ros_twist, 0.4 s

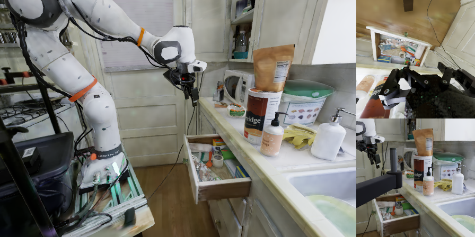R 419 -45 164, 21 13 -97, 13 98 16, 84. Camera 3 -688 385, 43 82 -37, 88 -48 -4

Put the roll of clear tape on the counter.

twist: {linear: {x: 0.035, y: -0.051, z: -0.103}, angular: {x: -0.07, y: -0.02, z: -0.14}}
gripper: {position: 0.084}
